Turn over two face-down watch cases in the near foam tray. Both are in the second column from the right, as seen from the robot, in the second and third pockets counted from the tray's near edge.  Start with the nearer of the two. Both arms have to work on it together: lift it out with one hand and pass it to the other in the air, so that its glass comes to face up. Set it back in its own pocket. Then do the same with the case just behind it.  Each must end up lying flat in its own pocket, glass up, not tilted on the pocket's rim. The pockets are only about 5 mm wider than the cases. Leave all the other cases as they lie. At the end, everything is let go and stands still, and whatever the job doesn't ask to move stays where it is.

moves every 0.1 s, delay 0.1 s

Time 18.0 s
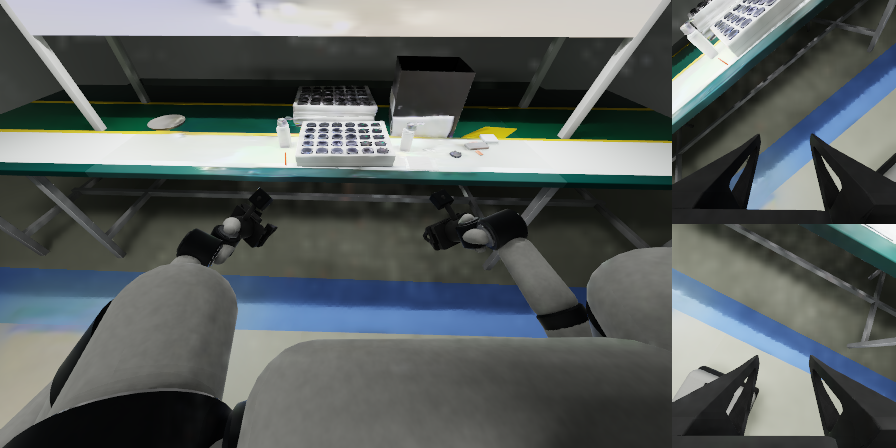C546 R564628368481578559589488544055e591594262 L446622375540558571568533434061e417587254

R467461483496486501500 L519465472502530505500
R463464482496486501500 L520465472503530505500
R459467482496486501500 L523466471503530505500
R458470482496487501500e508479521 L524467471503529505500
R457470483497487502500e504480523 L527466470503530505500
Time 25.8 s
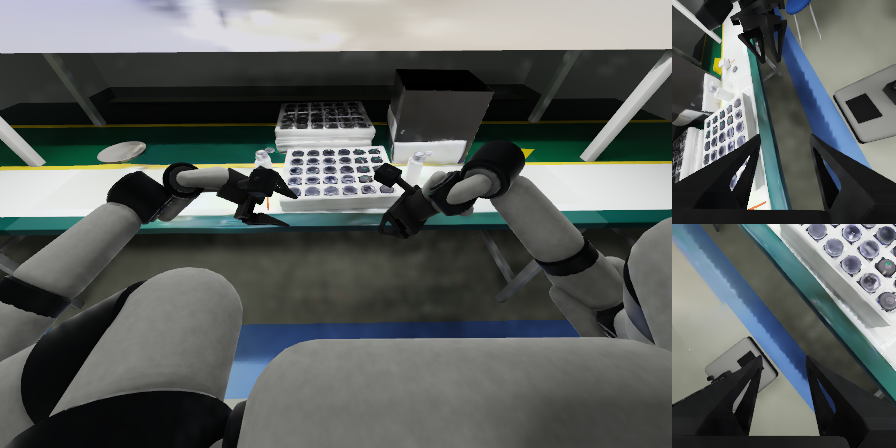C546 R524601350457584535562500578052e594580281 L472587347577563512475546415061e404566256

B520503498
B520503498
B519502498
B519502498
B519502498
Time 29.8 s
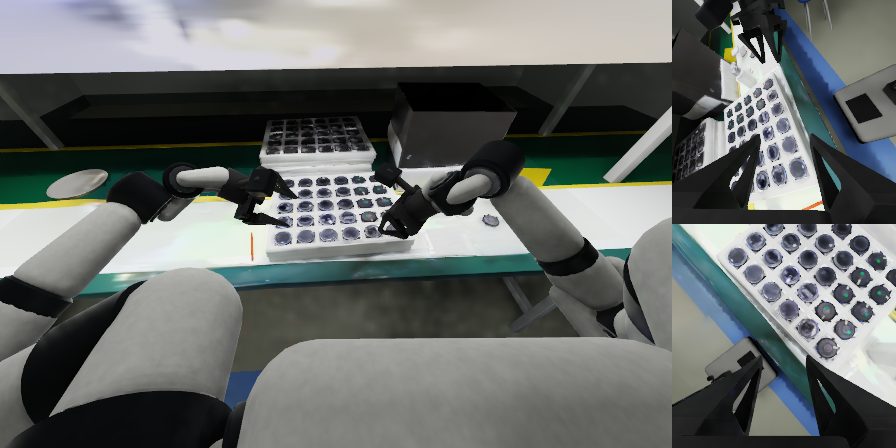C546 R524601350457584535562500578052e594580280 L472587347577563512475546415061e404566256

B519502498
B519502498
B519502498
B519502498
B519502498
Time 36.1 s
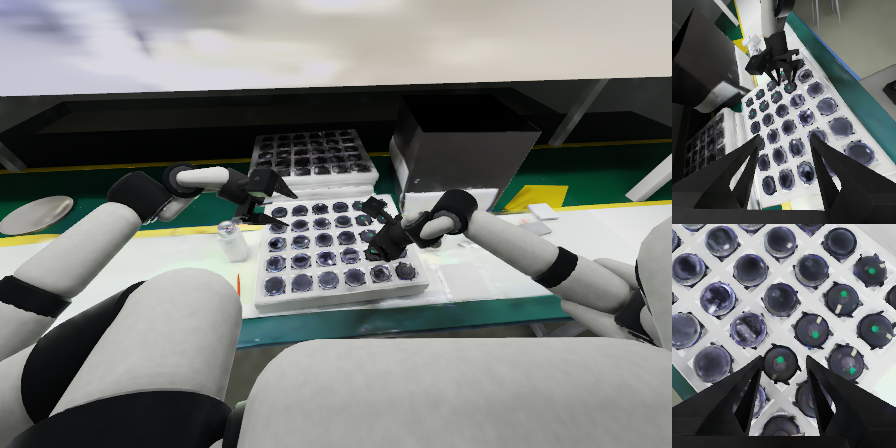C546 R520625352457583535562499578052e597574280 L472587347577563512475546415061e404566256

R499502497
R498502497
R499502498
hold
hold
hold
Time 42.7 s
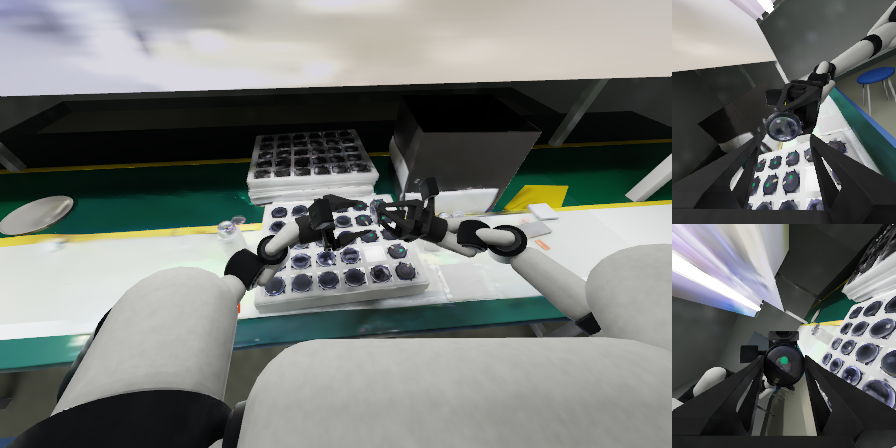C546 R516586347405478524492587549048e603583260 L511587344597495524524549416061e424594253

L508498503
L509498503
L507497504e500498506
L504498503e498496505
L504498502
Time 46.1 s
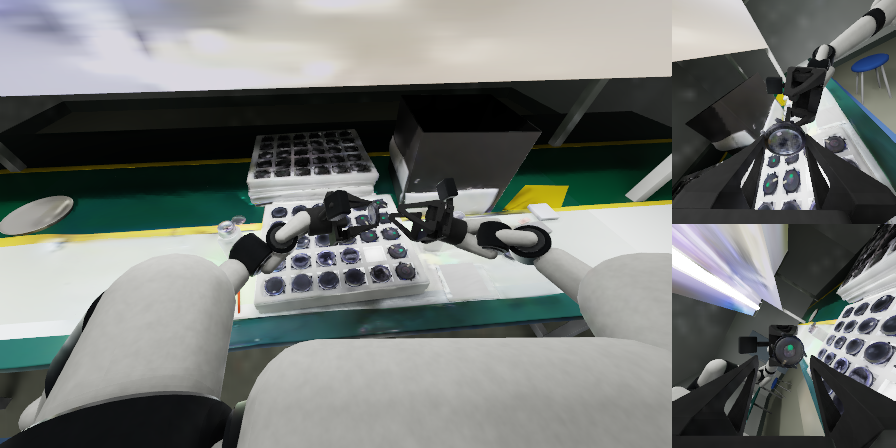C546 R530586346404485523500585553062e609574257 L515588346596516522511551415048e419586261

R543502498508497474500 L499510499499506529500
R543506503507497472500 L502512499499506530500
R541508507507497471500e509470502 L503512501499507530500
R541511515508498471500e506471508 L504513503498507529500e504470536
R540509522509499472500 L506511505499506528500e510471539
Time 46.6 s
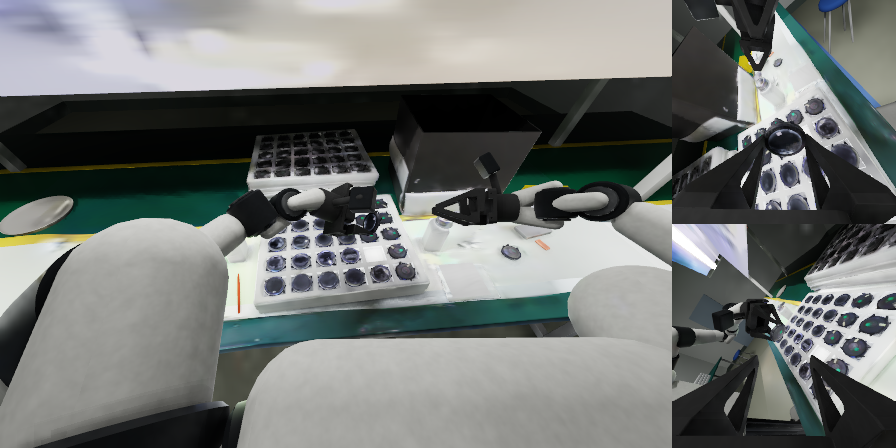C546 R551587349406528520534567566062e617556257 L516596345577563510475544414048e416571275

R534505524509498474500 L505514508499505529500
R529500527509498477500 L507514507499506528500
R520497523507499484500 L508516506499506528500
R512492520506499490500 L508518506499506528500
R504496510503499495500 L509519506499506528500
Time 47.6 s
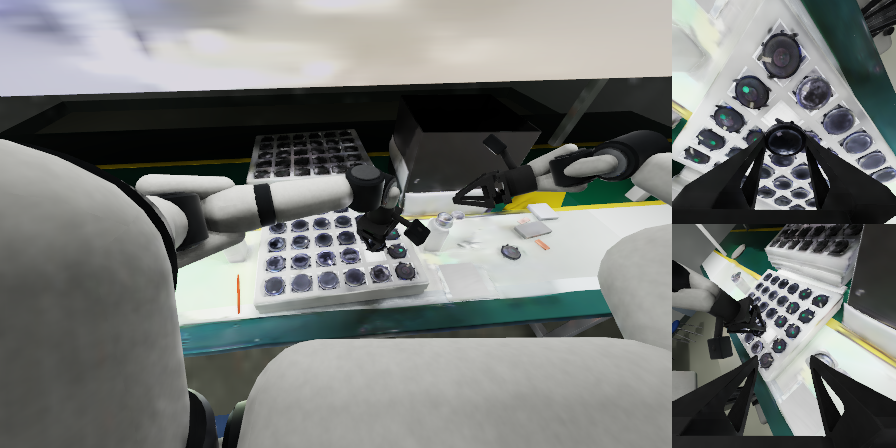C546 R564590360421557524553542574062e617546264 L521620349501600500439500421048e442553305

L502510501
L500506498
L500501498
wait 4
L500503500
L500507500
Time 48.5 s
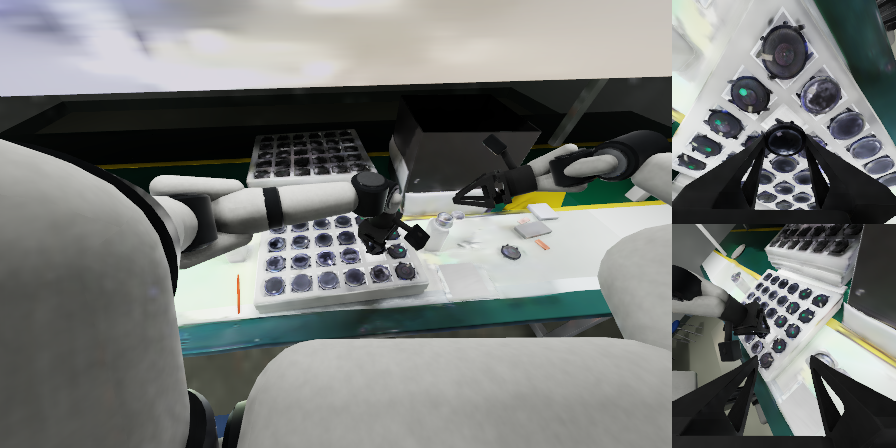C546 R564590360421557524553542574062e617546264 L521622350500600500439500421048e444554306

L500506500
L500505500
L500505501e503492502
L500506500e503491503
L499503501
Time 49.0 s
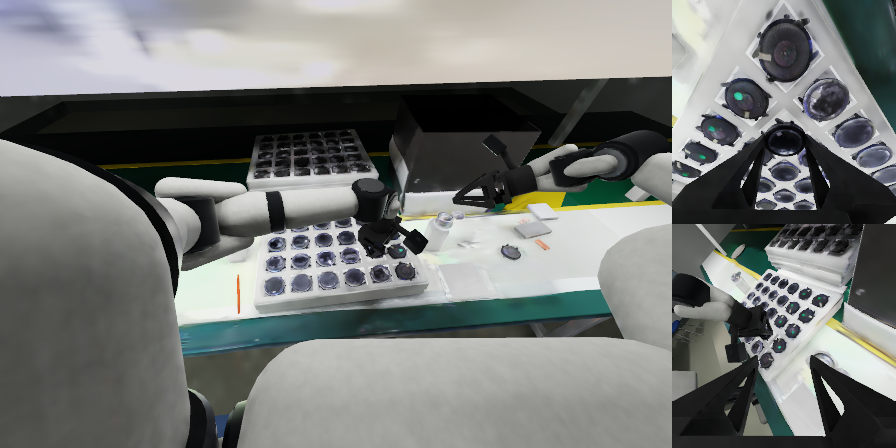C546 R564590360421557523553542574062e617546264 L521627349500600500439499421048e445554306

L501501502
hold
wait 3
L500500500
L500501500
L500503500
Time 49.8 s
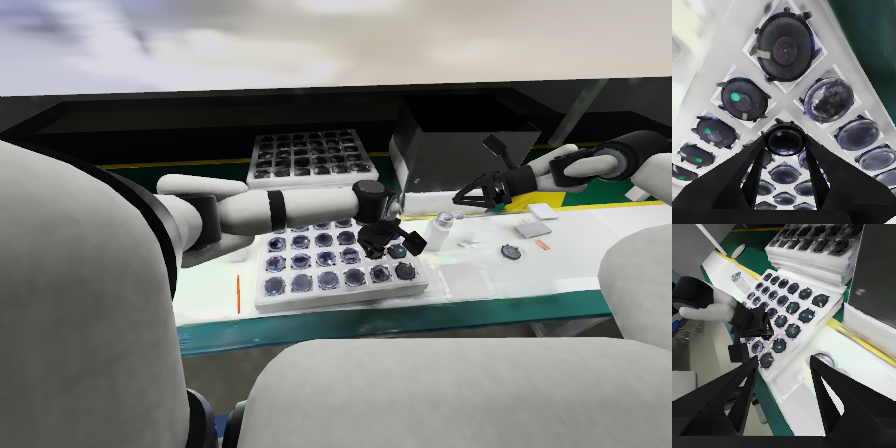C546 R564590360421557523553542574062e617546264 L521628350500600501439500421048e445553307

L500504500
L501504499
L500504498
L500503498
hold
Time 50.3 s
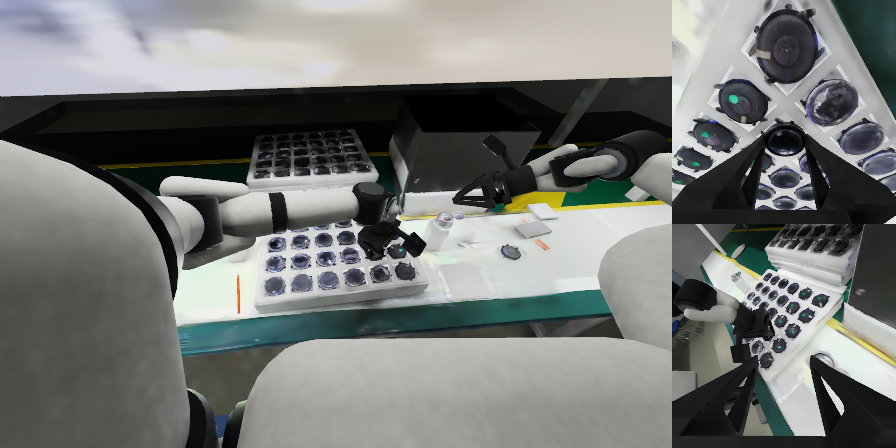C546 R564590360421557523553542574062e617546264 L521629350500600500439500420048e446554307

hold
hold
hold
L500500499500500500514
hold
hold
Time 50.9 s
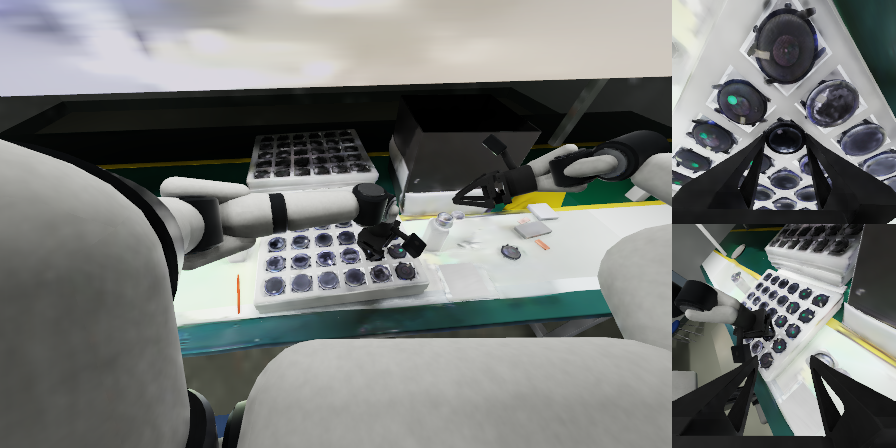C546 R564590360421557523553542574062e617546264 L521629351500600501439501421058e446554306

L499500498499500500492
L499500499499499500491
L500500499499500500495
hold
hold
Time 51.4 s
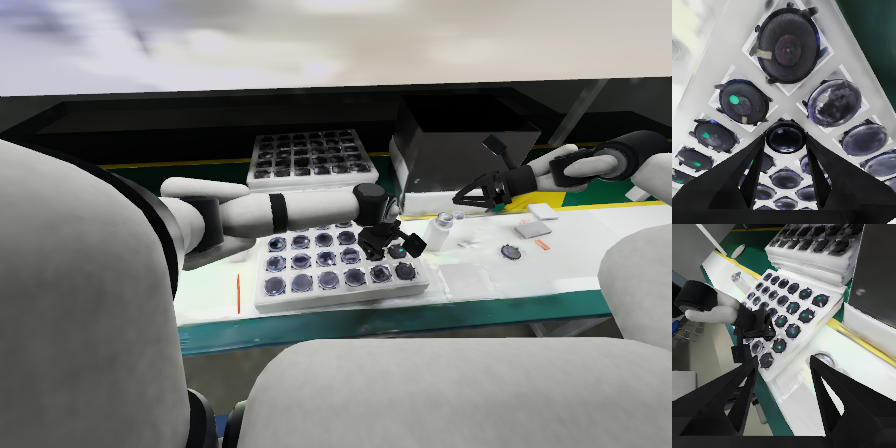C546 R564590360421557523553542574062e617546264 L521629350501600501439501421050e446554306

hold
L499496500
L499493500
L500489501500500500510
L500487501501500500510
L499481502501500499506
L499474504
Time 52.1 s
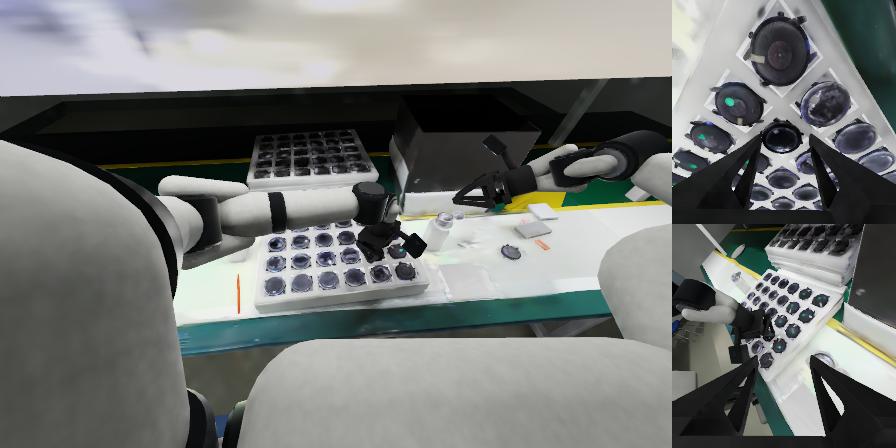C546 R564590360421557523553542574062e617547264 L521627348500600498439499421059e443553305

L493465507503497490500e477481493
L489459509504496481500e461484484
R490501502501500498495 L473458514505494477500
R480503503501500496495 L464461514504493475500
R464504505503499494492 L456470510503494476500
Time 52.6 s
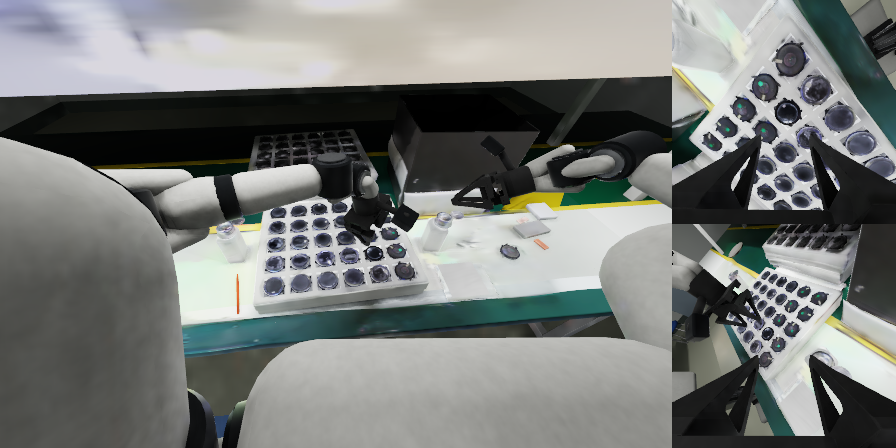C546 R561593360423560523554541573057e615549267 L514608351532595502446520418059e428547297

R455504508505499492495 L452474511503494478500
R447506509506498490500 L450477511502494481500
R445508510506498488500 L449479511502495482500
R445511510507498487500 L448482512502495483500
R446512511508498486500 L445485514502494485500
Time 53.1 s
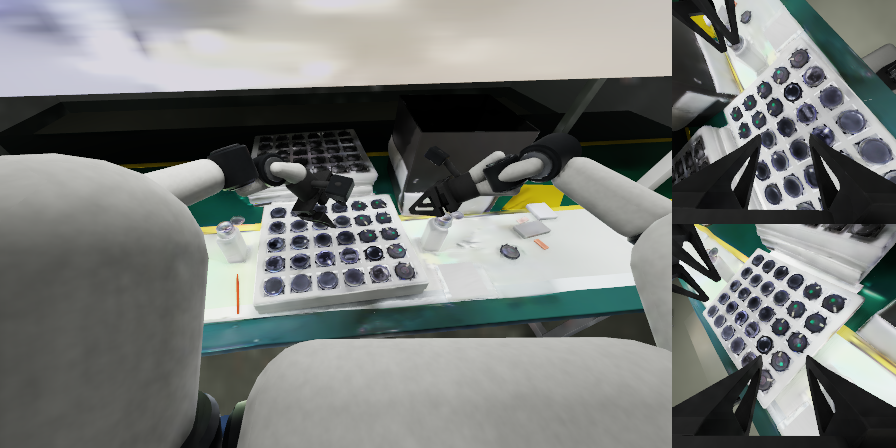C546 R538601363437573526560525576052e606561277 L492596355565576506463538415059e410542280

R450520510508498484500 L451488512502495487500
R453525510509498483500 L458488511503496489500
R467530509507499487500 L470491509502497492500
R476531507504499492500 L477492508502498495500
R491525507503500496500 L490494505
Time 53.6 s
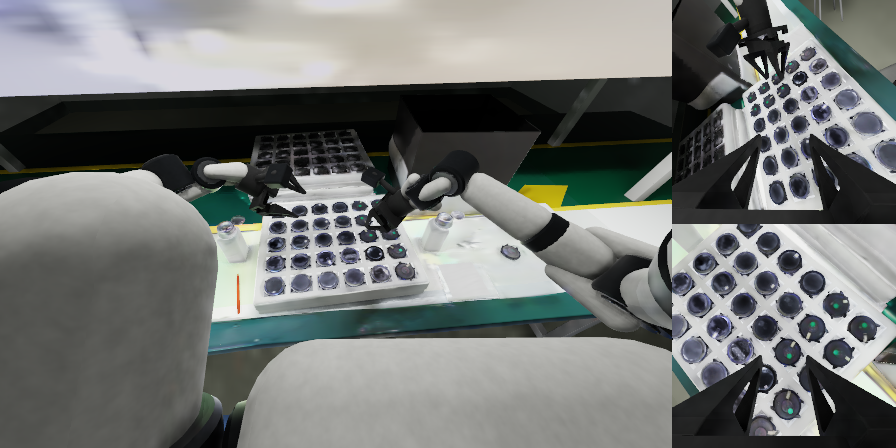C546 R517617365455584532560502580052e593571289 L473592359577563511475545414059e406540274

R496518505 L496496503
R499508504 L500495502
R500504501 L500495502
L500495502
L500495502
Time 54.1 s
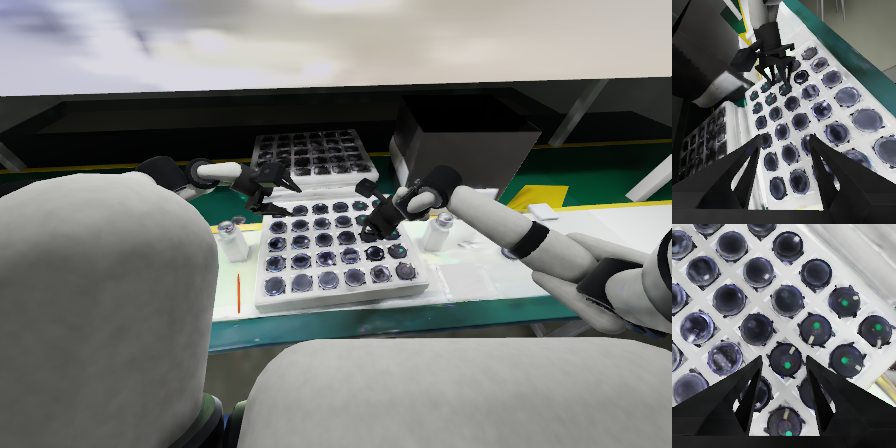C546 R517622367457584533561500580052e590572290 L472592360577562511476545414059e406540273

L500495501
L500497501
L499498501
L500498501
hold
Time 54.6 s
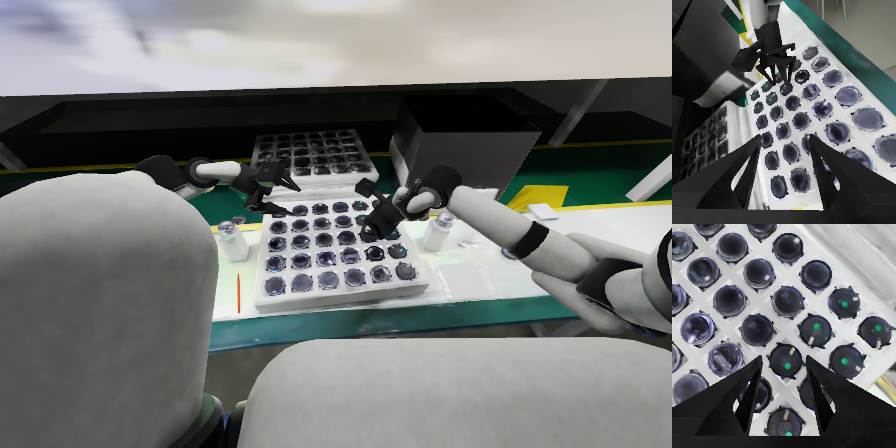C546 R517622367456584533561500580052e590573290 L472592360577562512476546414059e406540273

hold
R501502501
R501505501
R502505500
R501506499
R501506500
R501506500
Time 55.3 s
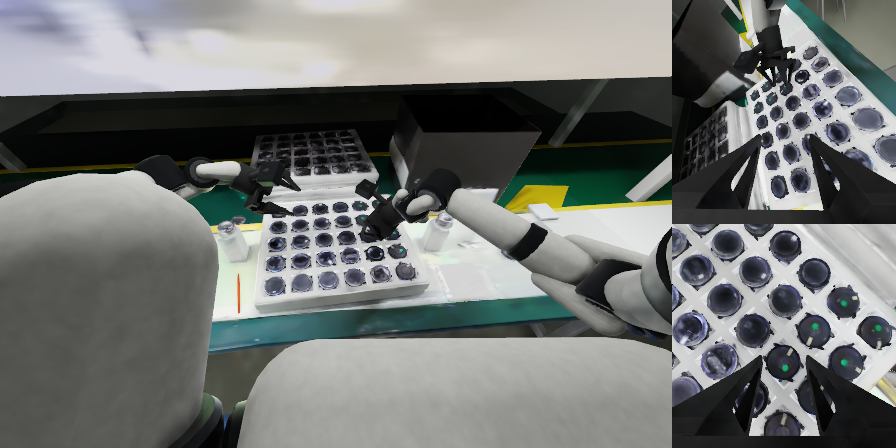C546 R518624368457583535561499579052e590573289 L472592360577562512476546414059e406540273

R500505499
R499505499
R499504498
R500502498
hold
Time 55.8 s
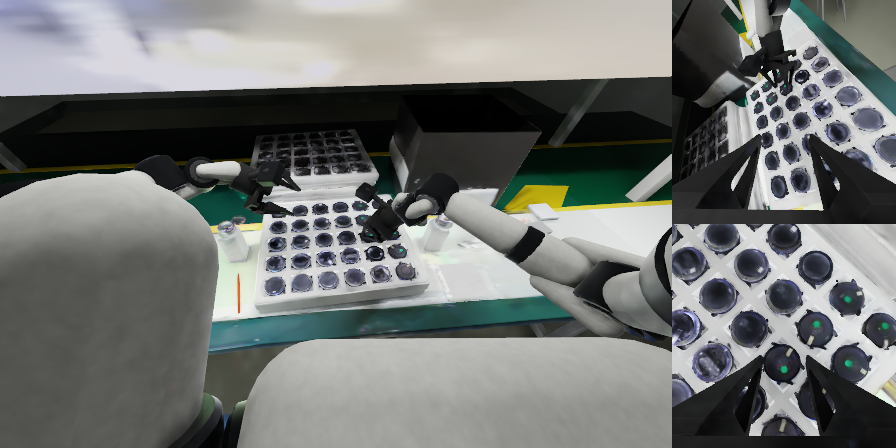C546 R517626368457583534561499579052e590574289 L472592360577562512476546414059e406540273

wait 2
R500501499
R500503499
R500505499
R500505498
R499504498
R499504499
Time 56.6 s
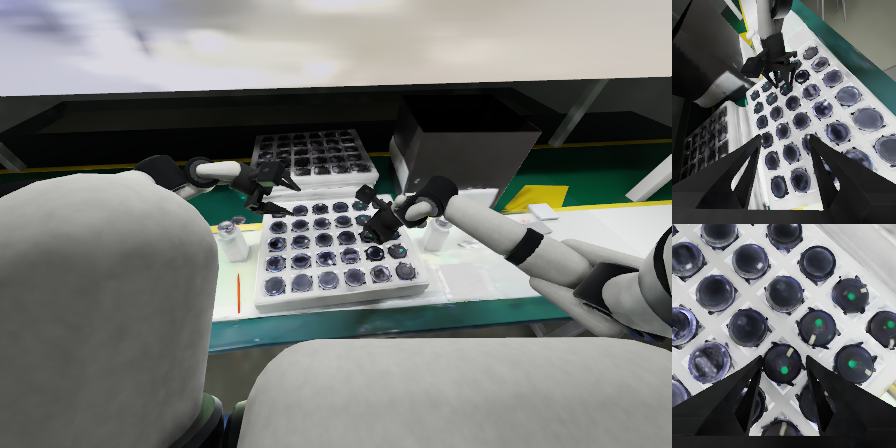C546 R517628368457583534561499579052e590574289 L472592360577562512476546414059e406540273

R499504499
R499504498
R499503498
hold
hold
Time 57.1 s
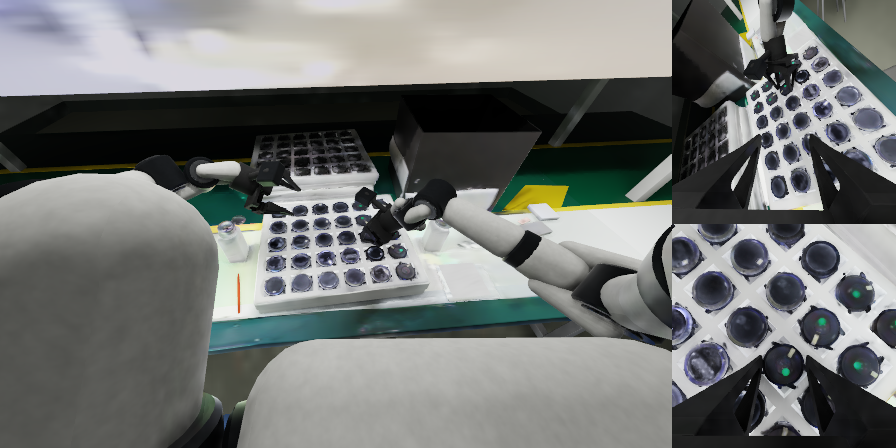C546 R517629367457583534561499579052e589575289 L472592360577562512476546414059e406540273

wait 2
R500500500500500500495
R500499500500500500495
R500499500500500500490
R500499500500500500490
R500499500499500500490
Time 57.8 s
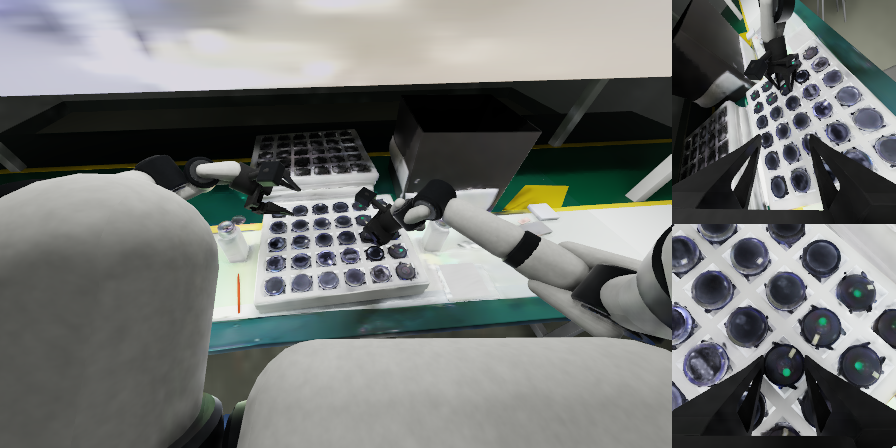C546 R517629367457583534561499579047e589575289 L472592360577562512476546414059e406540273

R500499500500500500495
R500499500500500500495
R501496501500500499495
R501494501500500500505
R501492502
R502491503
R501488502
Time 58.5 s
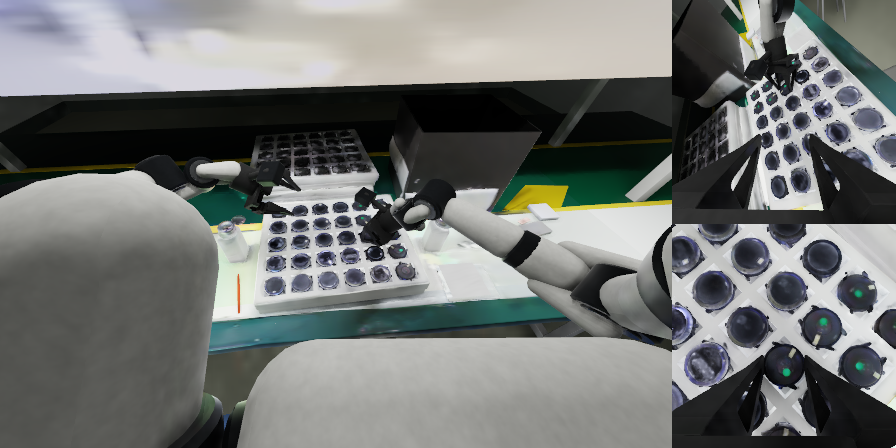C546 R517629367457584533561500579047e589574289 L472592360577562512476546414059e406540273

R500486502
R500482503
R501480503
R501476503499501505500 L504499497500499497500
R502474504497502511500 L509498494500498494500
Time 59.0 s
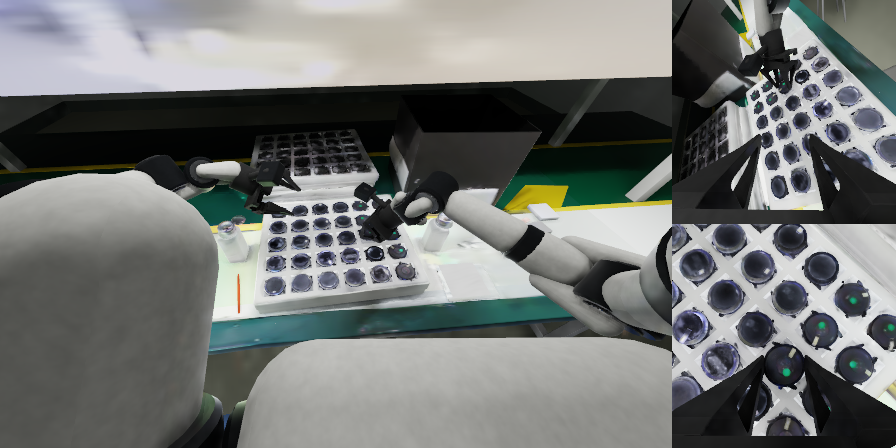C546 R516623367454583532560503580047e591573289 L472592360578562512477546415059e406540273

R502471501495502517500 L515497490500498490500
R500470497493502521500 L519499486500498487500
R499468495491502524500 L522501485500498485500
R499467495491502526500 L523500485500497484500
R499469494492502526500 L523499487500497483500
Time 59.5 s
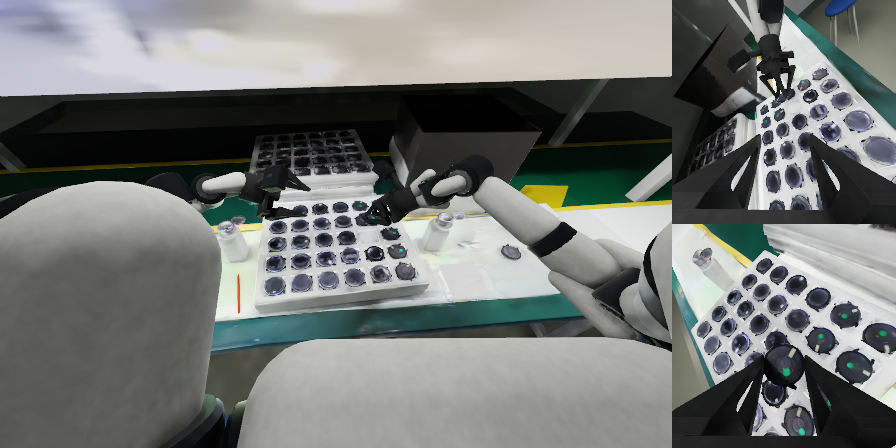C546 R516607366426563524556536575047e594575284 L481589356589543518492553415059e405543271

R499472493491502526500 L523499488499497483500
R499474492491502527500 L523499491499497483500
R500475492491503527500 L527498491500498483500
R500479490491503526500 L526498493500498483500
R500481490491502526500 L526498493500498483500
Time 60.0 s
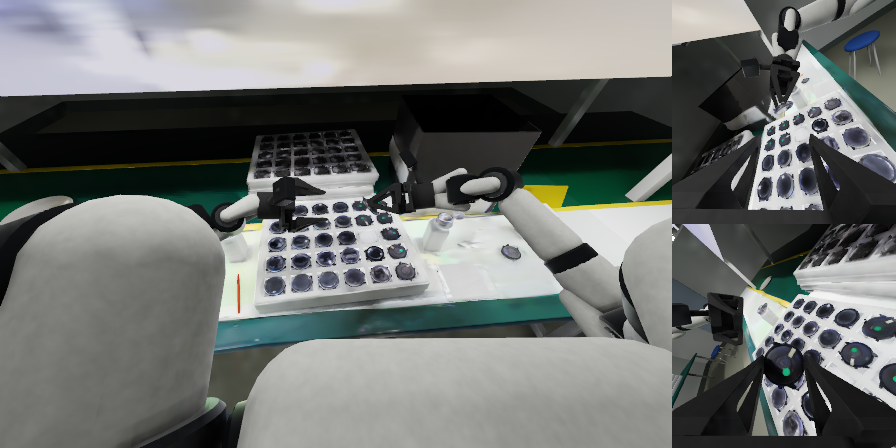C546 R516594362406527520533569565047e595583276 L492588353596515523511553416059e407552271

R500482490491502527500e487525481 L525498495500497483500
R501483490491503527500e484527480 L524499497500497483500
R500488489491502525500 L525499498500499489500
R500492489492501522500 L524501501500500496500
R503492494495502516500 L519500502
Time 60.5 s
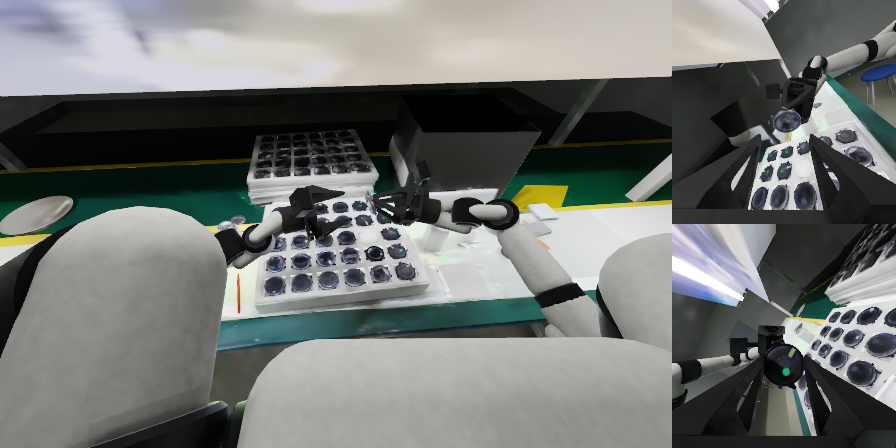C546 R515588356403487521500585552047e590593268 L504587351597495526525550417059e411564272

R503493496497502512500 L515498502
R502494499499502506500 L508499500
R502495501 L504500499
R503495503
R502494502
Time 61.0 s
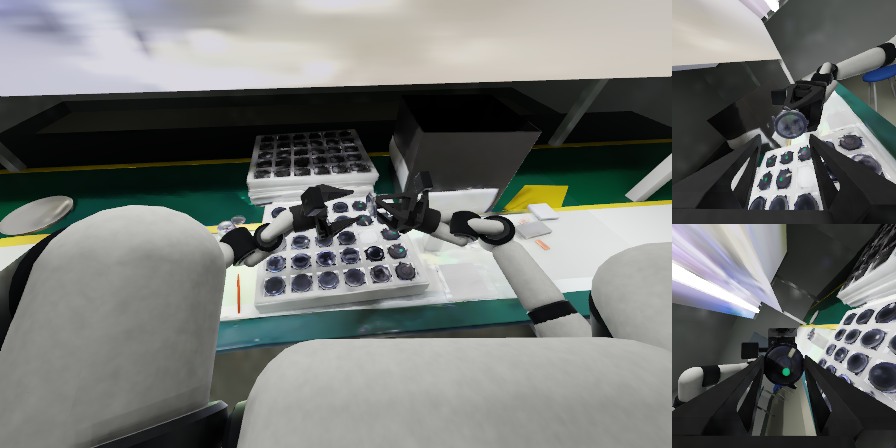C546 R515587355405478524492587549047e588596264 L507587352596494526525550417059e412567273

R502495502
R501496501
R501498501
R500498501
hold
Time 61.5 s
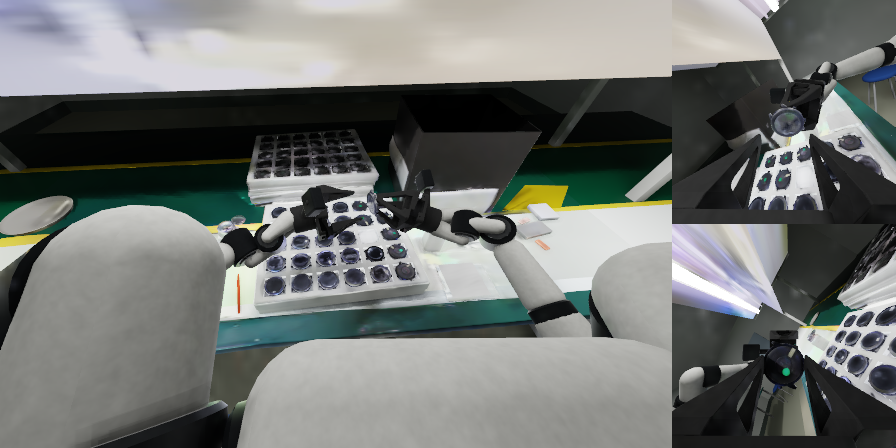C546 R515586355406477524492587549047e588596264 L507587352596494526525550417059e413567274

hold
L506498501
L511498502
L509498501
L508498501
L508498501
L509497501
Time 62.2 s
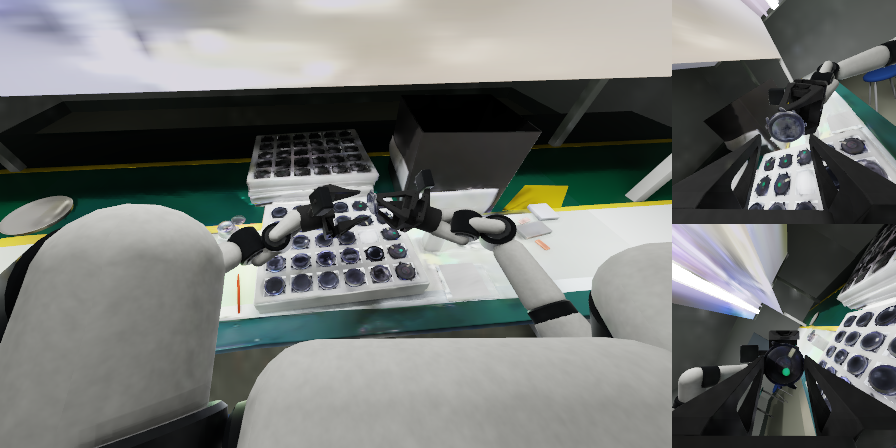C546 R515586355406478524492587549047e588596264 L512587353596495526525549417059e414569275

L508497501
L505497500
L505498500
L507498501
L506498501
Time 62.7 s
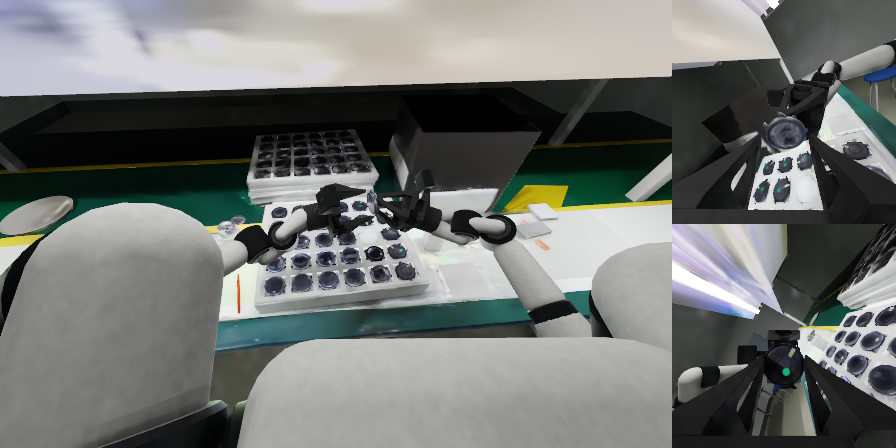C546 R515587355406478524492587549047e588596264 L515587353596495526525549417059e415570276

L503498501
hold
L500499500500500500495
L500499500500500500495
L500499500500500500490
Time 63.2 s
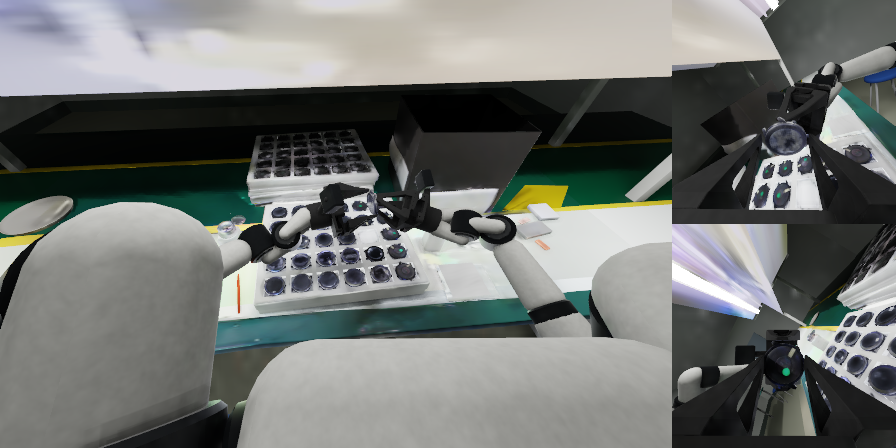C546 R515586355406478524492587549047e588596264 L516587354596494526525550417054e416571276

L500499500500500500490
L500499500500500500490
L499499500500500500490
L499499500500500500495
L499499500500500500495
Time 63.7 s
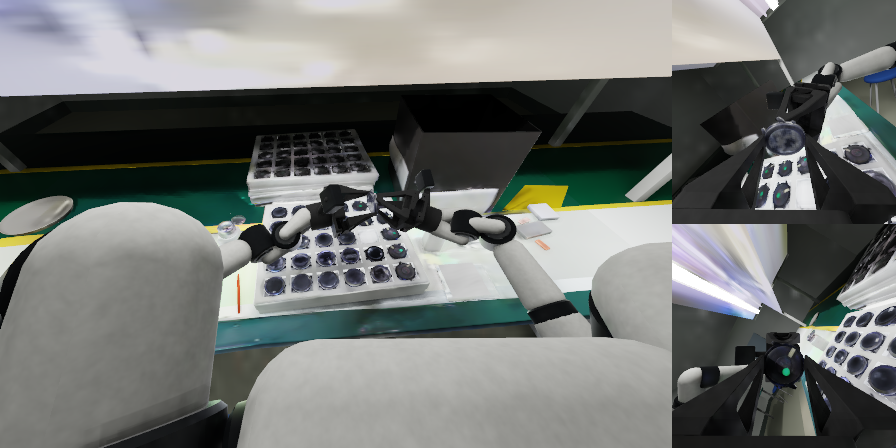C546 R515586355406478524492587550047e588596264 L516587353596494526525550417047e416571276

L500499500500500500495
L500499500500500500505
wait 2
R500499500500499500516
R500499500500499500516
R500499500500500500510
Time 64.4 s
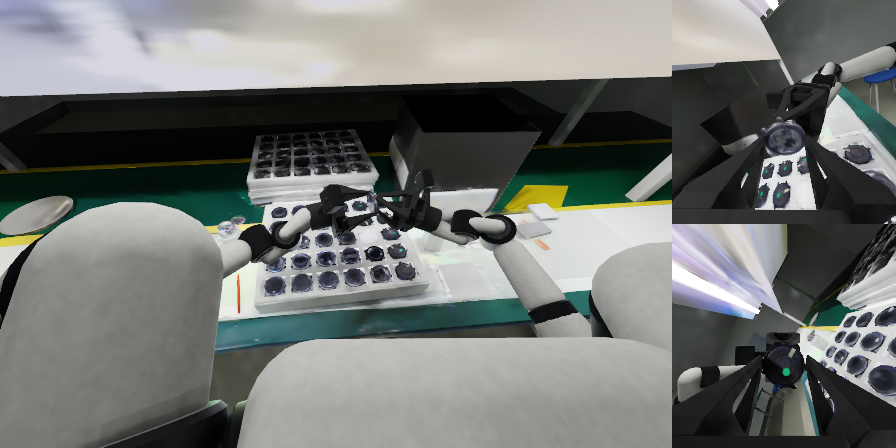C546 R515586355406478524492586550061e588596264 L516587353596494526525550417047e416571276

hold
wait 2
R506501498
R512502497
R517500495 L498500500499501506500
R519498494 L497501500499502511500
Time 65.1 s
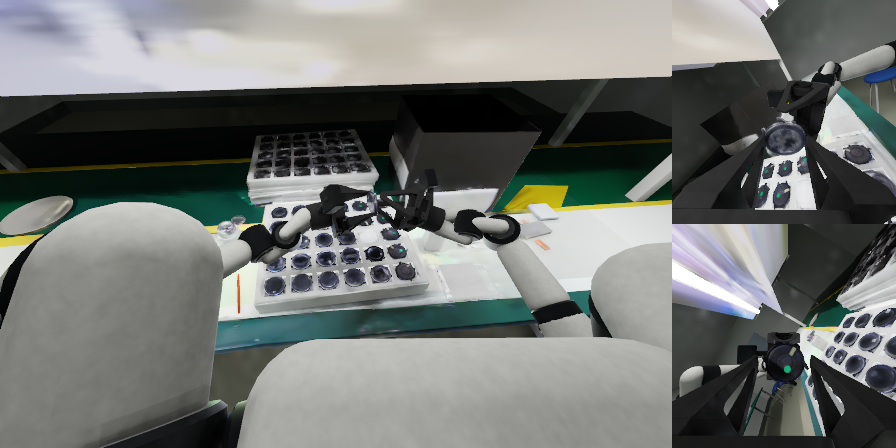C546 R519586355406477525492586550062e590595263 L515588354596497526524549417047e415568277

R526495492 L496501499499504518500
R532493490 L496503498499505523500
R537493489 L497504501499506527500
R539493487 L498506504499506528500
R540492487 L501508505499507528500
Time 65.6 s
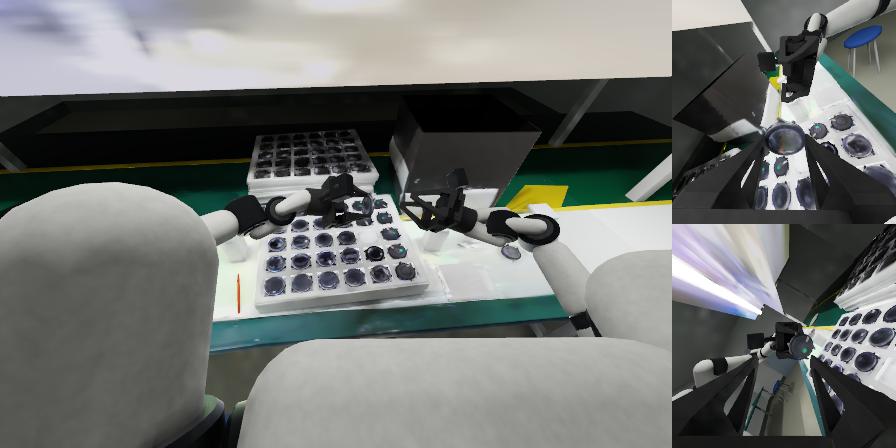C546 R536583351406477525492586550062e596591258 L513591355591537519497551414047e413556281

R540492487 L504510506499507528500
R536493488 L508511508499507528500
R533495491 L508513510499506528500
R523497493 L508515511498506528500
R517498494 L509516511498507528500
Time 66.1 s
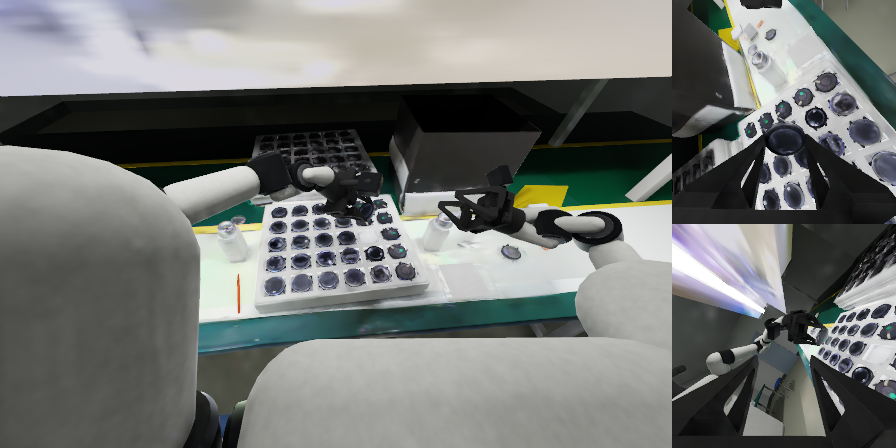C546 R553578346406477524492586550062e603586253 L514600359561579508464537414047e421548292

R509499496 L510517511499507527500
R504501499 L511518510498507527500
L511521508498507528500
L511521508498507528500
L510521505499505522500
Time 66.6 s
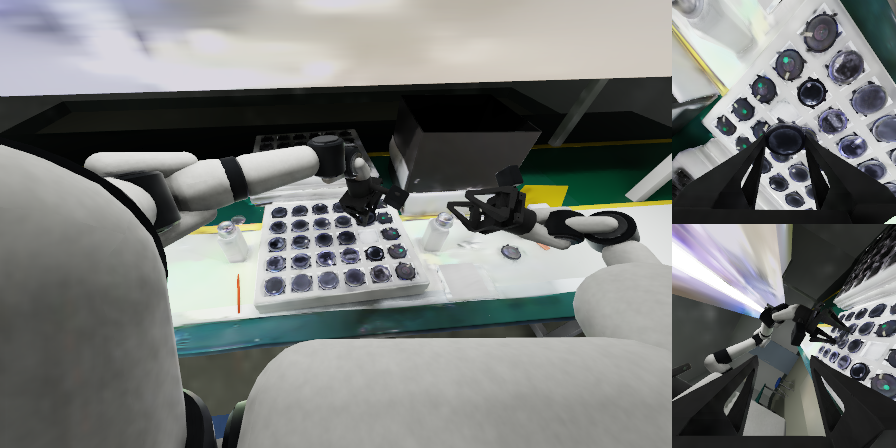C546 R555578345406477524492586550062e604585252 L517613365515599500443509419047e439545305

L509522504499504517500
L505522501499502509500
L503520500
L502511499
L501505499
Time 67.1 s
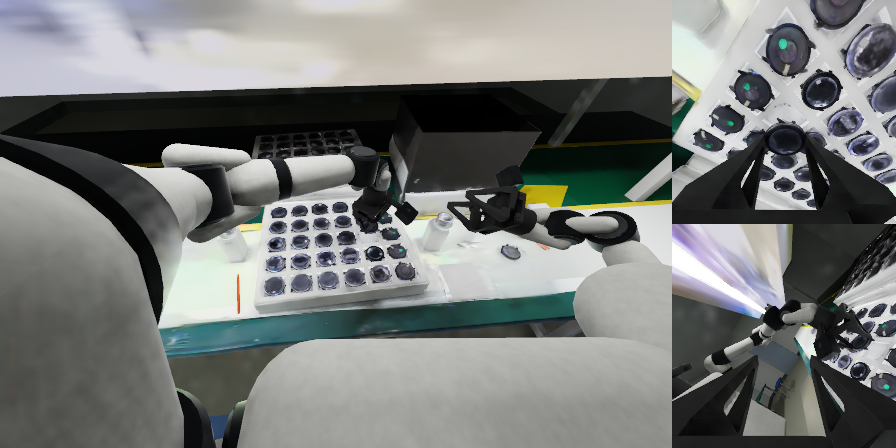C546 R555578345406477524492586550062e604585252 L518622366500600500440500420047e451546310

hold
hold
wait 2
L501503500
L501506500
L500505500
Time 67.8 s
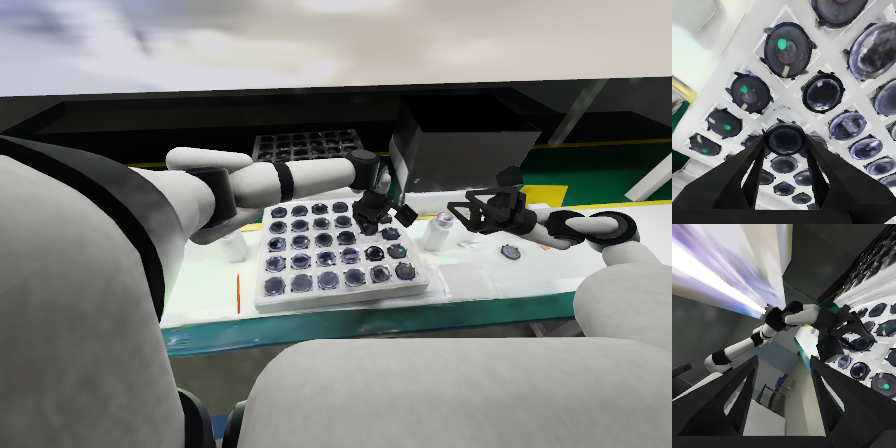C546 R555578345406477524492586550062e604585252 L519623367500600500440500420047e451547310

L500506499
L500506500
L500506499
L501505499
L501505499
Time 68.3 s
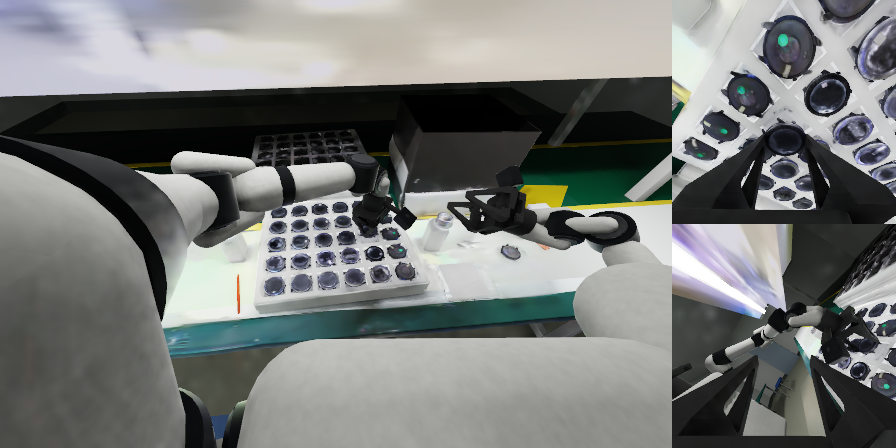C546 R555578345406477524492586550062e604585252 L519626367500600500440500420047e452548310

L501503499
L500502499
hold
hold
L500503499
L500506499
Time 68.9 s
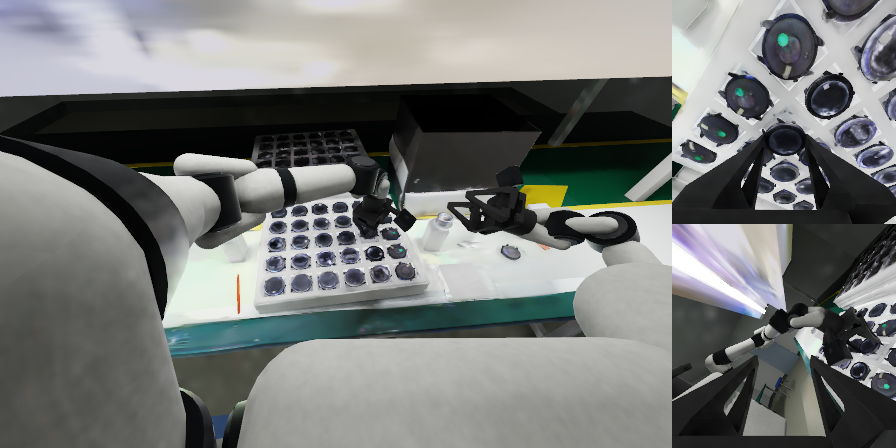C546 R555578345406477524492586550062e604585252 L519627367501600500440500420047e452549310

L500507498
L500506498
L501504499
L500505499
L500503499
